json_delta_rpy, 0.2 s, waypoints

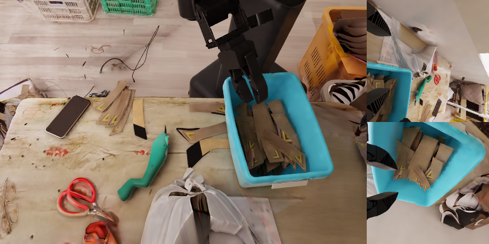R 260 196 220, 9 76 -65, 10 64 76, 45. L 267 435 319, 75 -32 -57, -41 -91 -2, 94. Camera 609 315 723, -30 -34 -89, -75 67 0

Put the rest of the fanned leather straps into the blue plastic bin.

{"right": {"position": {"x": 17.4, "y": -47.2, "z": 11.3}, "rotation": {"roll": 1.8, "pitch": -1.5, "yaw": -8.1}, "grip": 0.48}}
